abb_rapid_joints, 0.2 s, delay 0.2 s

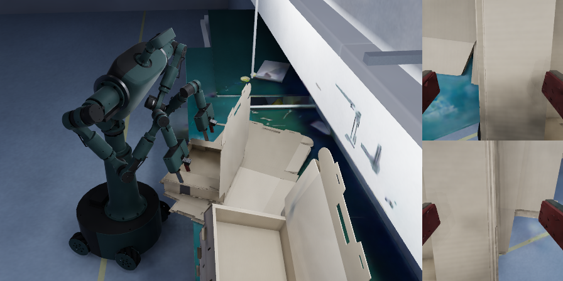R joints 149 -107 44 111 -7 -128 -137, 324 -201 136, 30 1 -95, 2 -100 -1, 73. L joints -111 -132 150 -116 56 123 -21, 317 142 136, 24 0 -97, 1 -100 0, 73. Camera 910 -1477 1277, -28 78 -56, 94 34 0
T_ROB_R: MoveAbsJ [149.4,-106.7,43.6,111.1,-6.9,-127.7,-137.2], vmax, fine, tool0;
T_ROB_R: g_MoveTo 73.0;
T_ROB_L: MoveAbsJ [-111.2,-131.9,149.8,-115.5,55.8,123.3,-21.1], vmax, fine, tool0;
T_ROB_L: g_MoveTo 73.0;

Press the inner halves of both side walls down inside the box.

T_ROB_R: MoveAbsJ [149.3,-107.4,44.6,110.7,-7.8,-127.7,-138.5], vmax, fine, tool0;
T_ROB_R: g_MoveTo 73.6;
T_ROB_L: MoveAbsJ [-111.4,-131.9,149.6,-115.6,55.7,123.3,-21.0], vmax, fine, tool0;
T_ROB_L: g_MoveTo 73.4;
